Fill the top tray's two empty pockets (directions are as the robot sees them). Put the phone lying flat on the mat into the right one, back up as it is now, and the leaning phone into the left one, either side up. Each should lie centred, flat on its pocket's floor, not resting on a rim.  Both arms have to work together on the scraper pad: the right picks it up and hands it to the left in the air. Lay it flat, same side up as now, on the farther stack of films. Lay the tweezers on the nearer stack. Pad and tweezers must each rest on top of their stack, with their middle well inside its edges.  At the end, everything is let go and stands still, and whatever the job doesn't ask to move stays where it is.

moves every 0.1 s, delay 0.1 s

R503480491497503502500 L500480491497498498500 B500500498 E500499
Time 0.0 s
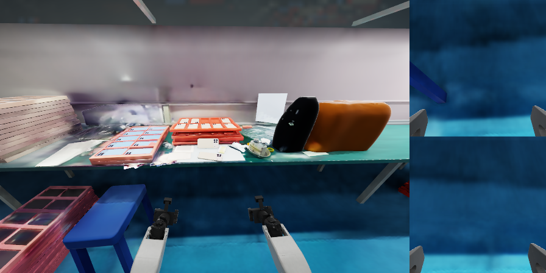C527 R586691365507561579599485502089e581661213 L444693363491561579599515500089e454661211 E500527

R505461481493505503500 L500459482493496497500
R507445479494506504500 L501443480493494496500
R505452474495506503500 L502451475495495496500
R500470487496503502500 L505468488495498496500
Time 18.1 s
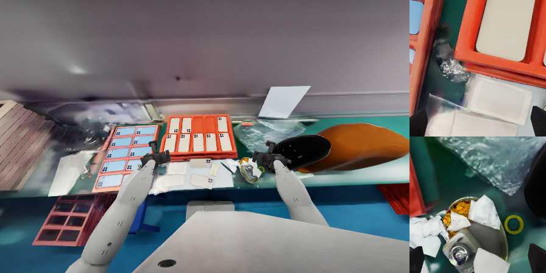C560 R587676311513588546596500472089e601642181 L431676314492588547598498521089e401633185 E500560

L516508489501520501500e442459507
L514508488501520501500e438453514
L518506489501522500500e438450521
L521506489502525500500e440448526
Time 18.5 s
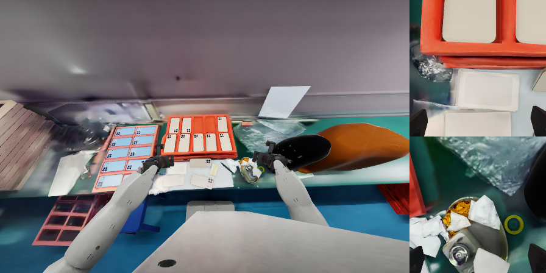C560 R587676311513588546596500472089e601642181 L437680310503588548600497499089e388623188 E500560

L522507488502527500500e446449529
L522508488502529500500e452452531
L522508489503529500500e460457532
L520507490503528500500e469464530
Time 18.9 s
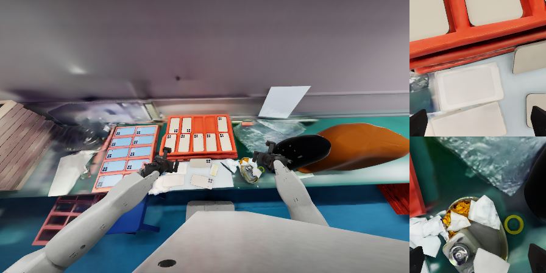C560 R587676311513588546596500472089e601642181 L447683306518587547596494473089e375613194 E500560

L516506493503525500500e478473526
L512504497503520501500
L513502500504518501500
L519504497503519499500
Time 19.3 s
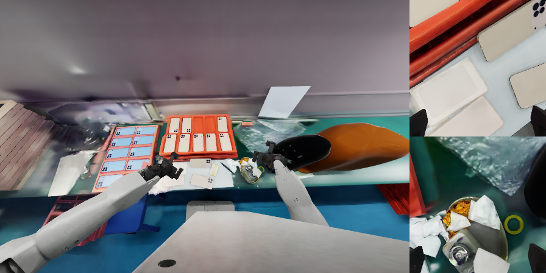C560 R587676311513588546596500472089e601642181 L456687301535585539579495439089e367603204 E500560

L519505495502519499500
L516504498502519499500
L517503499503519499500
L516504500504519499500
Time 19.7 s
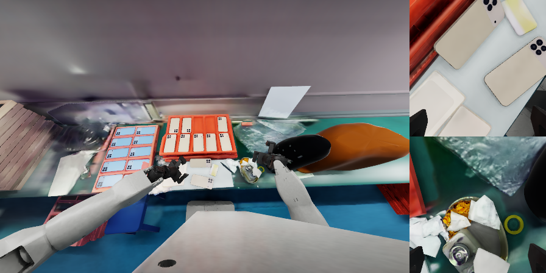C560 R587676311513588546596500472089e601642181 L464690296547584529561493421089e368604209 E500560

L518505498503519499500
L519505497502519499500
L521504498503519498500
L522503498503519498500
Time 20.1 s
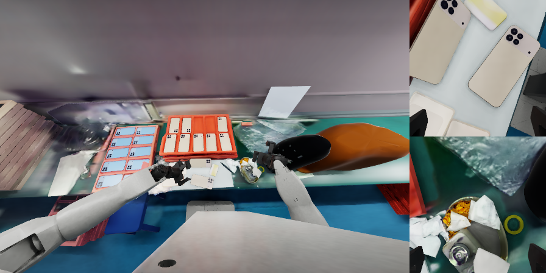C560 R587676311513588546596500472089e601642181 L471694292554582516536494407089e369605215 E500560

L520505497503518498500
L521504498503519498500
L521505497503519498500
L523505498503519498500
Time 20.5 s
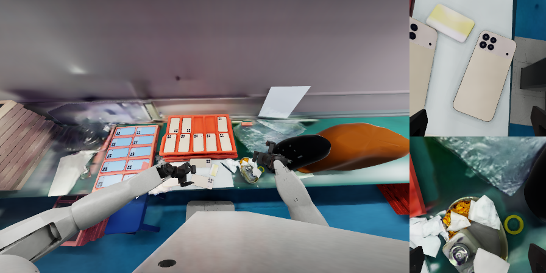C560 R587676311513588546596500472089e601642181 L480697287559581500505496400089e373610222 E500560

L523508497503519498500
L524511496502519498500
L523518496502517498500
L522523497502514498500
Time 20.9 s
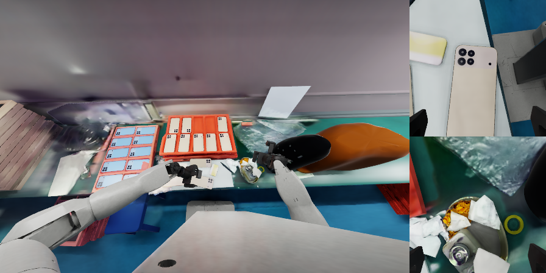C560 R587676311513588546596500472089e601642181 L487702284559579486480498402089e378615228 E500560

L518521498502510499500
L511519500501503499500
L504517503501498499500
L501517501500496500500
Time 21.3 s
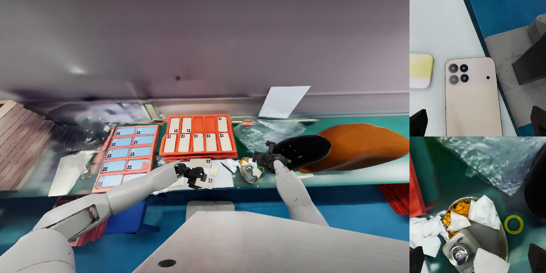C560 R587676311513588546596500472089e601642181 L494710282559578481470500405089e385621231 E500560

L499516498500497501500
L501512498500498500500
L502508499
L502507500500498500500
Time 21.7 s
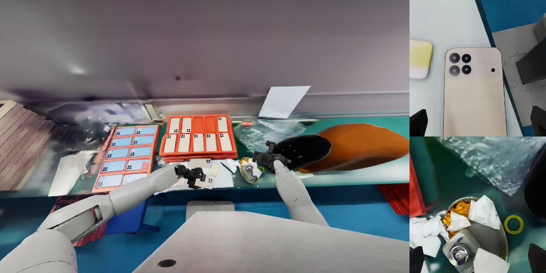C560 R587676311513588546596500472089e601642181 L493716283559579484474500403089e386623230 E500560

L501507500e505505494
L501507499
L502508498500499500500
L501505498
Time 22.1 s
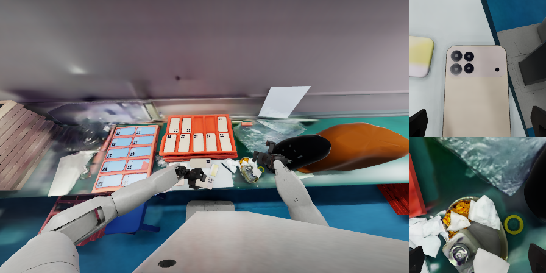C560 R587676311513588546596500472089e601642181 L493719283559579485476500403089e388624229 E500560

L501502499
hold
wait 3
L501502501
L501505501
